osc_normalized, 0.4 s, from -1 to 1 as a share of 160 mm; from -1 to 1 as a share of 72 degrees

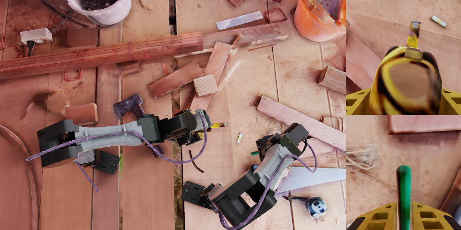R 225 -364 35, 7 -4 -100, -86 -51 -4, 11. L 220 -99 109, 40 -52 -75, -79 -62 0, 56. Camera 32 -79 1097, 20 7 -98, 32 -95 0

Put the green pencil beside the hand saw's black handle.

[0.009, -0.006, -0.078, 0.021, 0.030, 0.000, 1.00, 0.000, 0.000, 0.000, 0.000, 0.000, 0.000, 0.68]
